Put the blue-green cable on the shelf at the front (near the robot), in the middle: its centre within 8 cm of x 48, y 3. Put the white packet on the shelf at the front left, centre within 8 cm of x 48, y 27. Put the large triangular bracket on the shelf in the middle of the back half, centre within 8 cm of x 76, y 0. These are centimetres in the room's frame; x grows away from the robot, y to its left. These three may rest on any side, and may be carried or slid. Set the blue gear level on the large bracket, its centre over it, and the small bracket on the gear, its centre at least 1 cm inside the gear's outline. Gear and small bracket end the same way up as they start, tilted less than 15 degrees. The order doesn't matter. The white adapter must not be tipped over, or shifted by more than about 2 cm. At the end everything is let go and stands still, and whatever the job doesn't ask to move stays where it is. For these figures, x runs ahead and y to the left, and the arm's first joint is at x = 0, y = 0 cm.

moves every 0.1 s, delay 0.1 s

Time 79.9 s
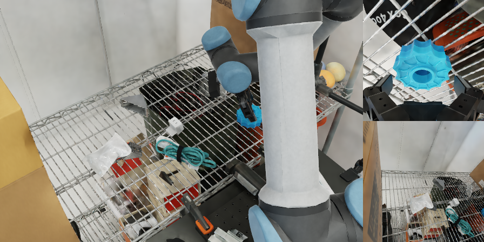C546 R558714471544590500502499600085

R500516499
R500517499
R500516499
R500515499
R500512499
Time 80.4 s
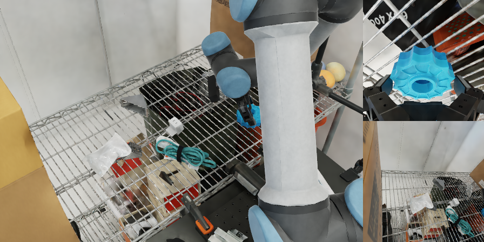C546 R558718471544590499502499600085

R500510499
R500508499
R500506499
R500505499499501500460
R500504499499501500460
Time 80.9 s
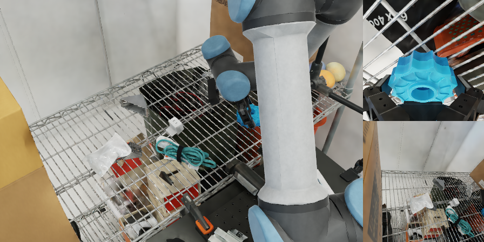C546 R558721471544590499502499600085

R500503500499501500460
R500502500
R500501500500500500460
R500502499500500500460
R500502499500500500460
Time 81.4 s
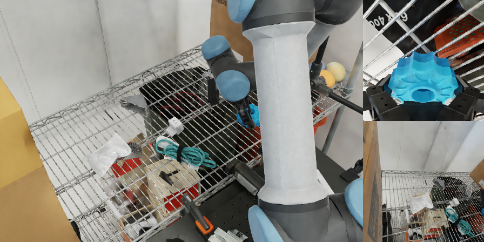C546 R558721471544590499503500600080

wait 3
R500501499
R500497499
R500492499
R499482499499497500490
R498472499499495501490
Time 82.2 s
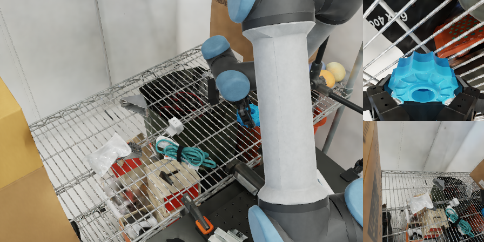C546 R558721471544590499503500600080

R492466501500489501490
R486463502500485500490
R485468502500485500490
R484474502500487500490
R488483501500491500490
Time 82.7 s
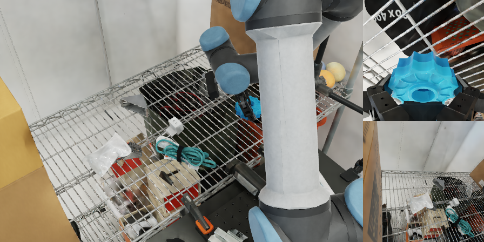C546 R556713471544590502494500600080

R492489501500494500490
R495493500500497500490
R497496500
R498497500
R499497500
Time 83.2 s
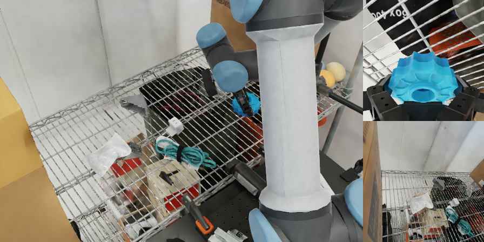C546 R553709472544590505487500599079

R499497500
R499498500
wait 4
R495501503
R479501513500498500490
R454501526500495500490
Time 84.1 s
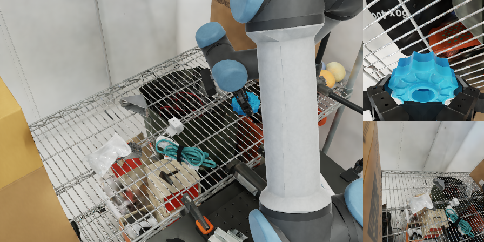C546 R552708472544590506486500599079

R424501538500493500490
R393501546500490500490
R366500546500488500490
R389500535500491500490
R375500527500490500490
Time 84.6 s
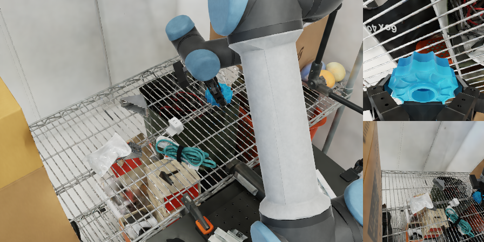C546 R529708483543590509479500598079

R367499517500490500490
R393500510500492500490
R385499502500491500490
R388499494499491500490
R393499489499492500490
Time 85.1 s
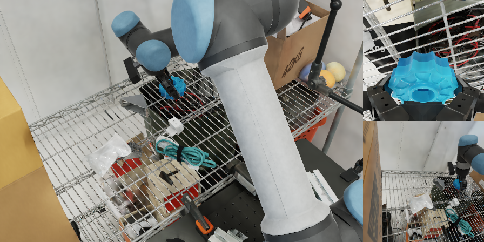C546 R494707489542590514469500595079

R412500488499493500490
R440501490500495500490
R464502493
R481503496
R491503498
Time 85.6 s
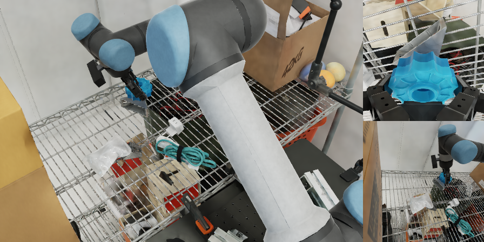C546 R470706487541590516463500593079

R496503499
R499503500
R500502500
R501502500
hold
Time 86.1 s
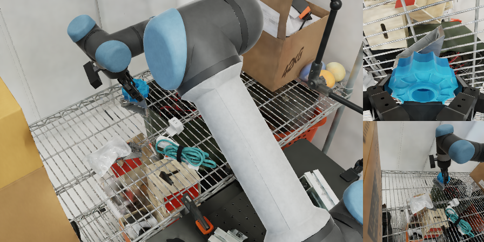C546 R468707486541590517462500593079

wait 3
R501502500
R500503500
R500507500
R500510500
R500512500
R500512500
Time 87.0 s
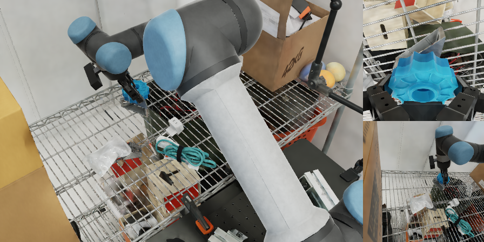C546 R468708486541590517462500593079

R500511500
R500509500
R501507500500501500514
R501504500500501500506
R501503500500500500506
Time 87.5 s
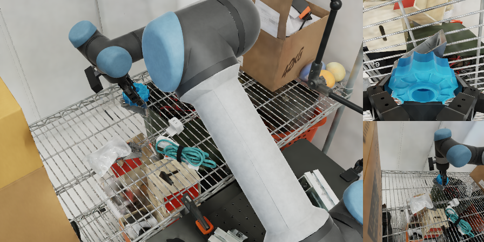C546 R468711486541590517462500593079

R500502500499500500506
R500501500499500500506
hold
hold
hold
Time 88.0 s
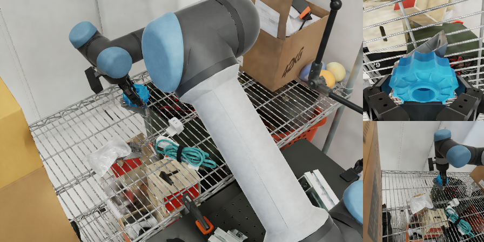C546 R468712486541590516463500593085

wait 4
R500496500
R500492500
R500482500
R500472500
R499462500501497500500
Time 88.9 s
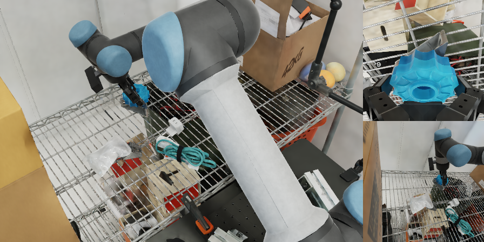C546 R468711486541590516463501593085

R499455499501494500500
R497454494501489501500
R495456487501485501500
R494465485501486500500
R494473486501488500500
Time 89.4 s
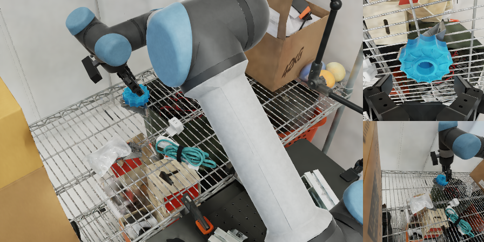C546 R468699485540590519456501590085

R495482489501492500500
R497488493500495500500
R498492496500497500500
R498494497
R498496498
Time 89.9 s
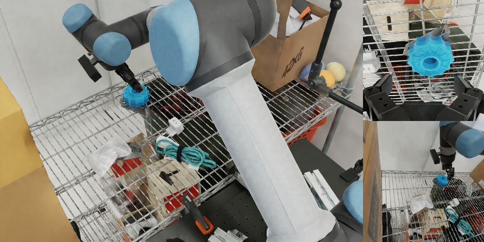C546 R467695483538590522449501586085

R498496498
R499497498
R499498499
hold
hold
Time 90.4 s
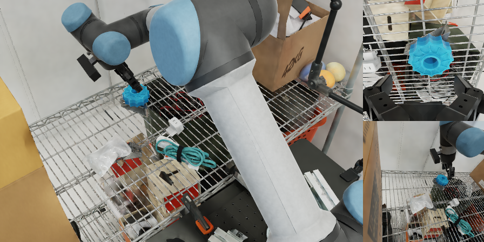C546 R467694482538590522448501585085

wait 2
R496505490499499503500
R485515464494495508500
R471527428487490516500
R459536391481484523500
R465530405483486521500
R463529389481484524500
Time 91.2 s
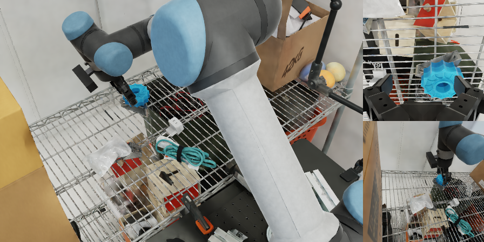C546 R461699468526595517442502582085

R467524388482484523500
R473518400484486520500
R481512426489490515500
R489507453493493510500
R494503475496496505500
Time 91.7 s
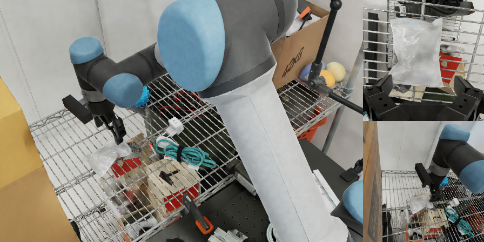C546 R452706440505600503431501572085

R497501488498498503500
R498501495
R499500498
hold
hold
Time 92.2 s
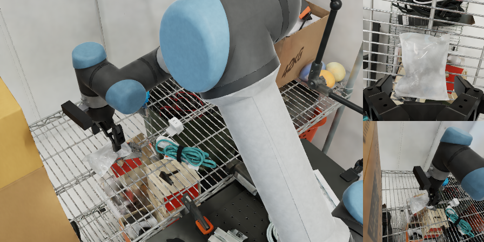C546 R450707433500600500429500570085

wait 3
R499506501
R498512502
R497517503
R497521502
R498524502
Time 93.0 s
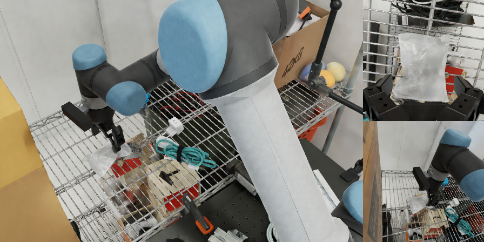C546 R450708434500600500429500570085

R499525501
R499526500
R500527500
R500526500
R500523499
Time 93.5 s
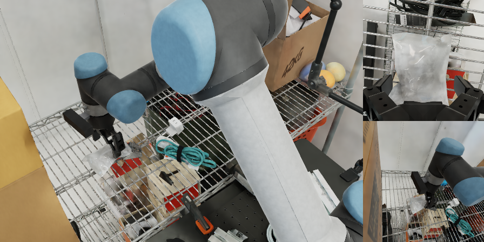C546 R449715434500600500429500570085

R501520499
R501516499
R501513499
R501510499500500499460
R501508499500500499460
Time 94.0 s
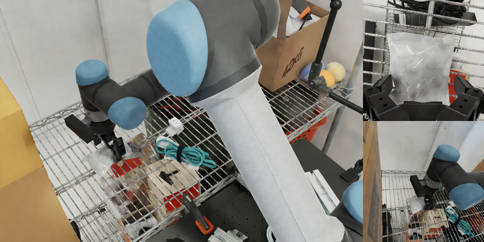C546 R449719434499600500429499570085

R501506499500500499460
R501505499
R501504499500500500460
R500503499500500500460
R500502499500500500460
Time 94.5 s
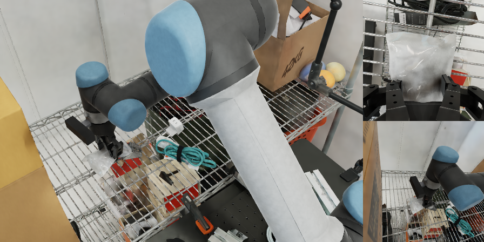C546 R449721434500600500429500570046

R501502499499500500460
R502500498499500499460
R502500498499500499460
R502500498499500499460
R502499498499500499460
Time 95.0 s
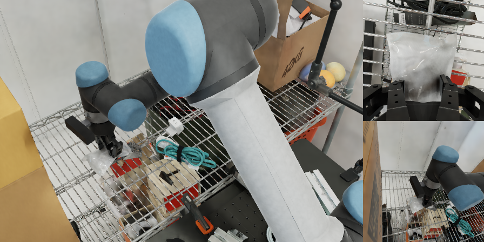C546 R449720434500600501428499570041

R502499498499500499460
R502499498499500500460
R502499498
R501499499
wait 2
R501495500
R501490500
R501479500
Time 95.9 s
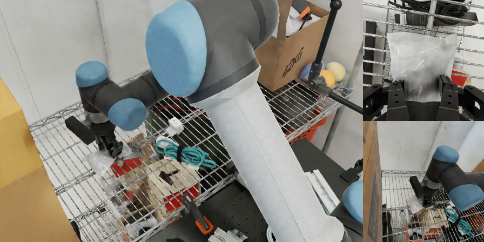C546 R449720434500600500428500570040

R501470500
R502458498500503500490
R502449496500505500490
R504444489500508500490
R506441482500510500490
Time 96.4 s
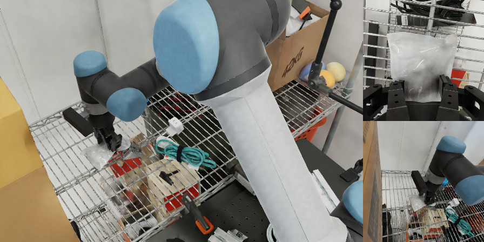C546 R450711433500600499430500571040

R508445476501510500490
R509450472501509500490
R508462476501507500490
R506472480500505500490
R504482487500503500490
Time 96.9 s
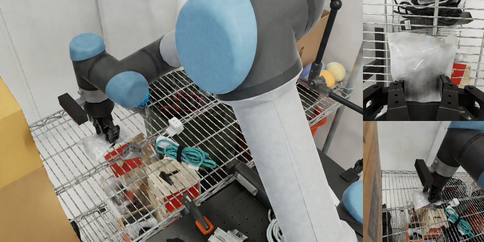C546 R452696427500600500437500577040

R502490492
R501494496
R500497497
R500498498
R499498499
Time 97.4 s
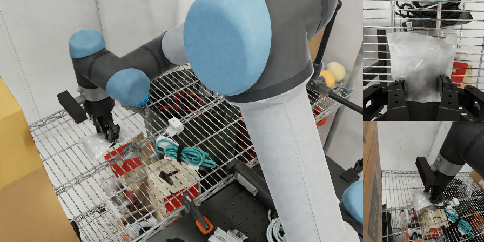C546 R453692424500600500438500579040

R499498499
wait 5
R501508494500502500490
R505527475500506500490
R512549451500511500490
R521568428500515500490
R528574418500517499490
R528564425500516499490
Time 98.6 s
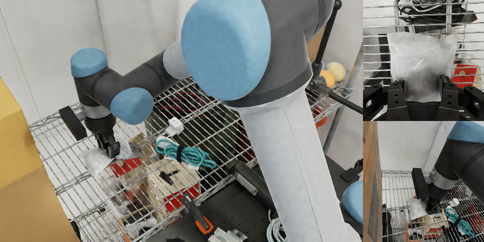C546 R454701415500600500444500583040

R522546445500511499490
R516529465500507500490
R510517481500504500490
R506510491
R504506495
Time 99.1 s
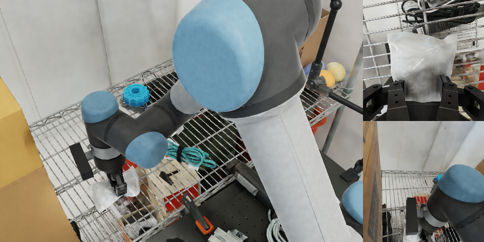C546 R460714399500600501454499589040

R502505497
R502504498
R501502499
hold
hold
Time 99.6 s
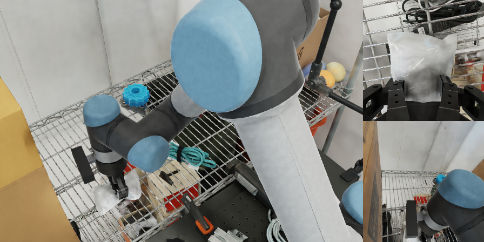C546 R461715398500600500455500589040

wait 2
R500502501
R500505501
R499510501
R499514501
R499515501
R499515501
